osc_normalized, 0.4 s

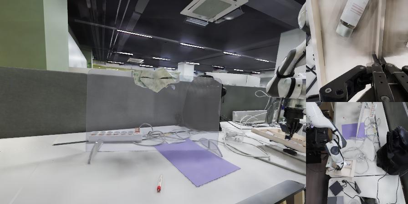R 362 -631 95, 1 -2 -100, 20 98 -2, 5. Camera 53 327 330, 91 -40 -12, -39 -92 5

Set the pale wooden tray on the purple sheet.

[0.002, -0.001, 0.007, 0.008, 0.006, 0.006, 1.00]
